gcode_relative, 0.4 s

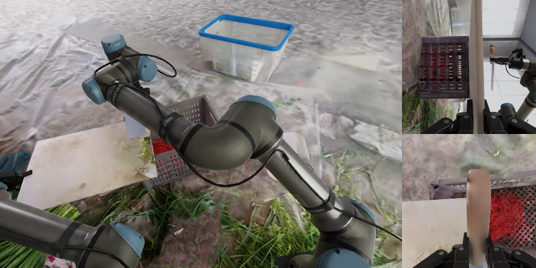R 715 230 398, 17 2 -99, 13 -99 0, 22. L 502 715 268, 37 -93 0, 0 0 100, 14. Camera 15 7 966, 64 -5 -76, -13 -99 -4

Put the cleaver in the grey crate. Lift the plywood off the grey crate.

T1 G91 G1 X0.0 Y0.0 Z0.0 A0.0 B0.0 C0.0 S0.0
T2 G91 G1 X-32.2 Y45.7 Z0.1 A0.3 B-0.1 C2.3 S0.3
